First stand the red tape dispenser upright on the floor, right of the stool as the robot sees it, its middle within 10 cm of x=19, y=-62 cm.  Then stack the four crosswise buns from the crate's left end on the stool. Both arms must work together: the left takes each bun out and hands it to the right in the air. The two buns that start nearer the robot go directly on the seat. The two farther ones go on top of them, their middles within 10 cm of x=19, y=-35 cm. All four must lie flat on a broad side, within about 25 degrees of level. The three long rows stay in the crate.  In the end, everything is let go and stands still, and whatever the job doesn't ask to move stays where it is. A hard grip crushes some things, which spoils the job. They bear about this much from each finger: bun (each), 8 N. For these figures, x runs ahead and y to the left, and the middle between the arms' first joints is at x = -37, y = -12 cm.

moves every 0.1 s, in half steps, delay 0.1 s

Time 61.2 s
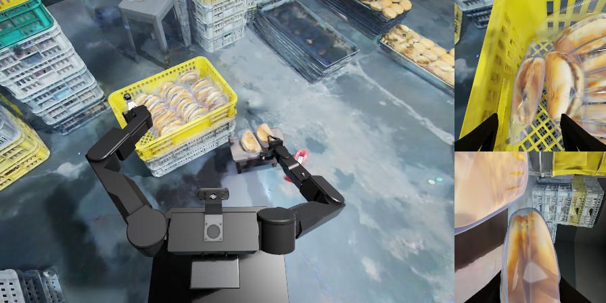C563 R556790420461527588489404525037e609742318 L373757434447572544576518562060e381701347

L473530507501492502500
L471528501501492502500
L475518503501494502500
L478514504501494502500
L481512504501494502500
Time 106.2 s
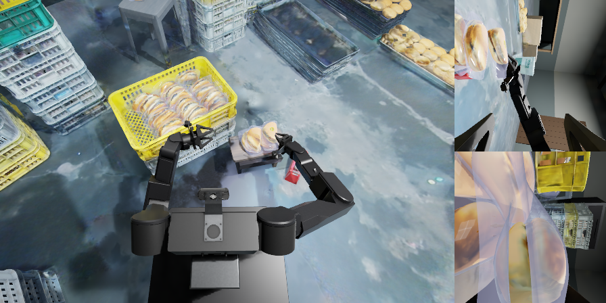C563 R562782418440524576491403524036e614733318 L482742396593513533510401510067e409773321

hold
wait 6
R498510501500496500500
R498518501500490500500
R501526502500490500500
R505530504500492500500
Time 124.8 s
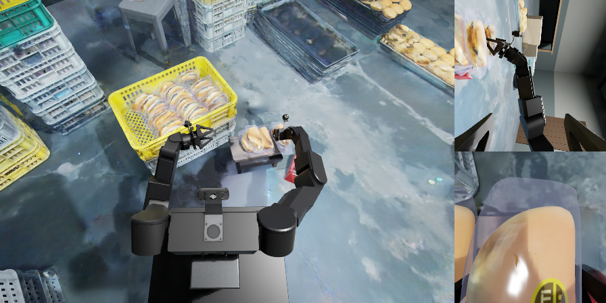C563 R576805434472585544595517527084e594737340 L482742396593513533510401510067e409773321

R485490506
R490476503
R493464498
R496454495505496504500
R496448498507496502500
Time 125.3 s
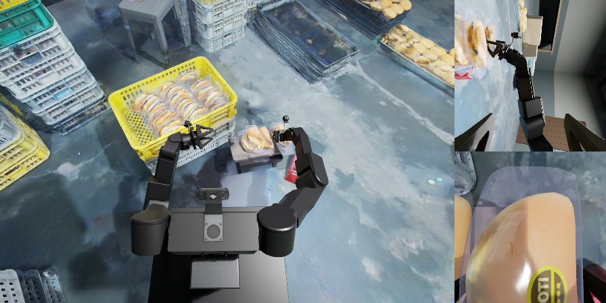C563 R577805431473587542595517526086e597737338 L482742396593513533510401510067e409773321

R493418490507496502500
R491390482506496505500
R466382478509496506507
R435390476508498507507
R398424476507494510505
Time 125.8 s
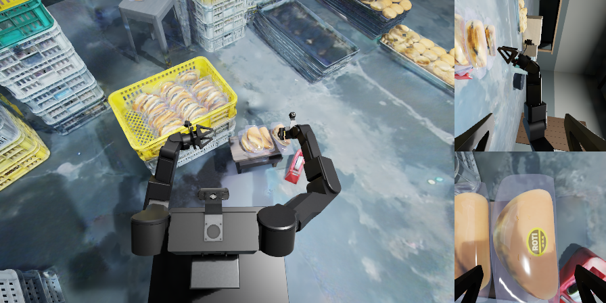C563 R578787424475587542596518520092e606735329 L482742396593513533510401510067e409773321

R391448483507494510500
R401462484503498510500
R397464484503498510506
R392462485503496510506
R399464485504494509500
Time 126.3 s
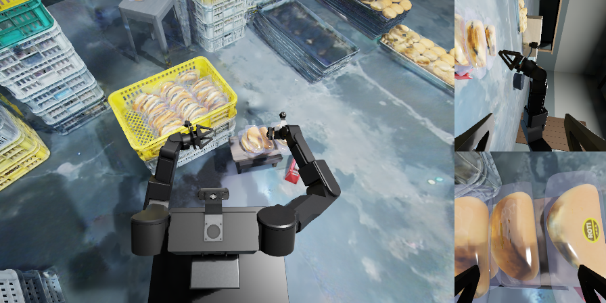C563 R561781419473587541596523515098e605738328 L482742396593513533510401510067e409773321

R425468493506494508500
R437482492505494506500
R445488493504496505500
R441490491504494505500
R444488492505494504500
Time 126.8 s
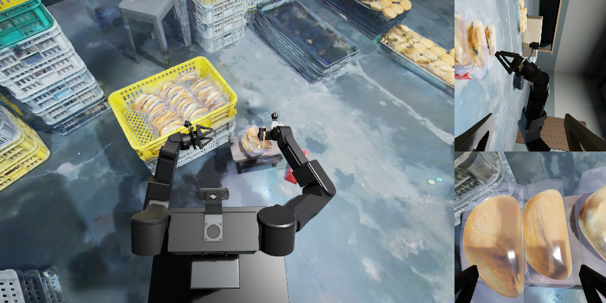C563 R552780417472586542596525514098e602740329 L482742396593513533510401510067e409773321

R451490494505494504500
R454488494504494505500
R458488496502494503500
R459488495504494502500
R459486495505494504500
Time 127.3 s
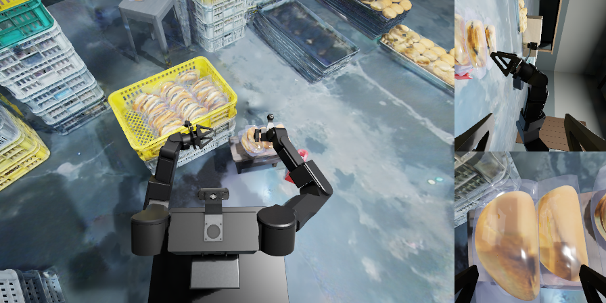C563 R547781416472586542596525514098e600742330 L482742396593513533510401510067e409773321

R459486495504494505500
R466486498502494503500
R470484500504494502500
R474482502505494504500
R474482502505494504500
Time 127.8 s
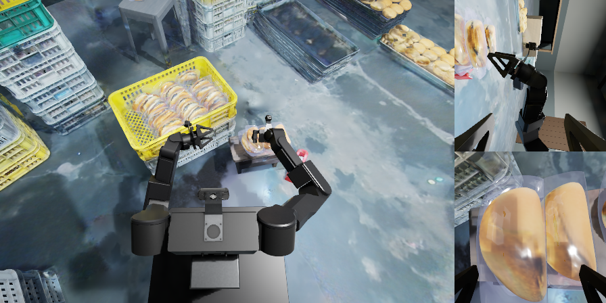C563 R545782415472586542596525514098e599743330 L482742396593513533510401510067e409773321

R474482502504496505500
R476482501504496505500
R480484503504496502500
R490488503
R496494501
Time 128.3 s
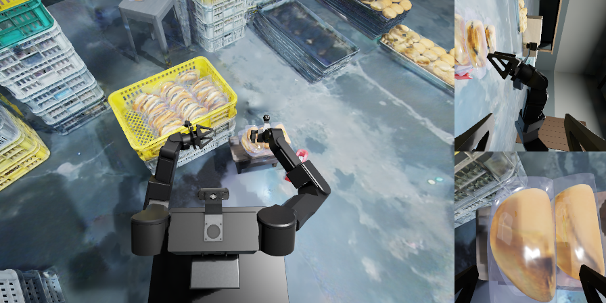C563 R542781415470586542595526516098e599744331 L482742396593513533510401510067e409773321

R497496500
hold
hold
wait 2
R491514512502492493500
R484528522504486485500
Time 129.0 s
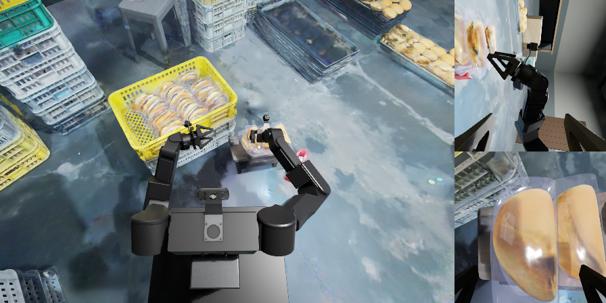C563 R540781415469585543595524520098e598744331 L482742396593513533510401510067e409773321

R490526520499494488500
R500528517498498491493
R507530520501498492493
R506526515498500494495
R505524514
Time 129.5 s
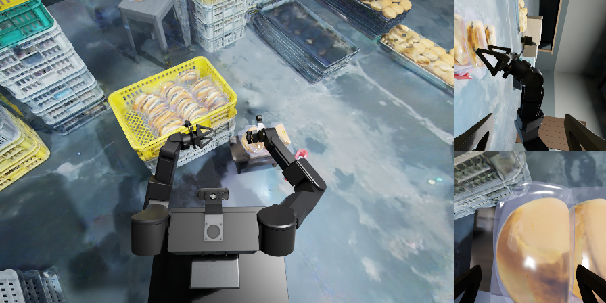C563 R536786418472587542595518527092e595744335 L482742396593513533510401510067e409773321

R508520514
R508522514
R509516508
R509516508
R507518510
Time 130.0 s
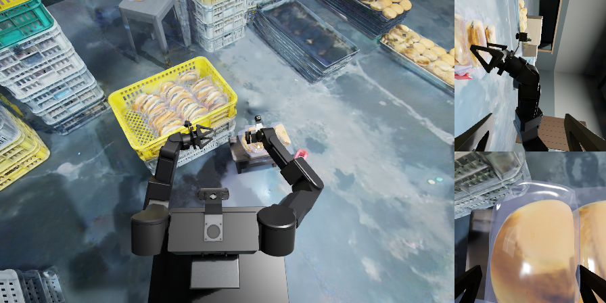C563 R535789420472587542595517526092e593745336 L482742396593513533510401510067e409773321

R506522511
R504522509
R506516508498502497492
R508510504499502496492
R508506504
